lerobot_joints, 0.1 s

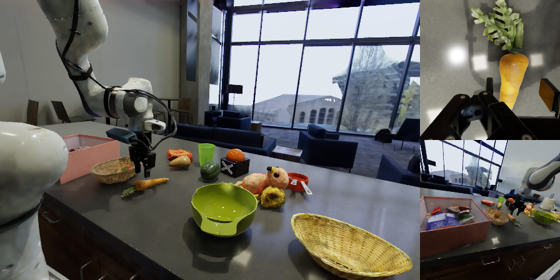R joints 20 -5 -10 -147 0 143 25, 436 80 66, 0 0 -100, 26 97 0, 59. Camera -127 -444 382, 89 39 -23, 41 -91 4
{"j1.pos": 20.0, "j2.pos": -4.9, "j3.pos": -9.8, "j4.pos": -147.3, "j5.pos": -0.3, "j6.pos": 143.2, "j7.pos": 24.8, "grip.pos": 67}

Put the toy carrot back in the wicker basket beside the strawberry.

{"j1.pos": 20.1, "j2.pos": -3.2, "j3.pos": -9.5, "j4.pos": -147.2, "j5.pos": -0.5, "j6.pos": 144.4, "j7.pos": 27.4, "grip.pos": 66}
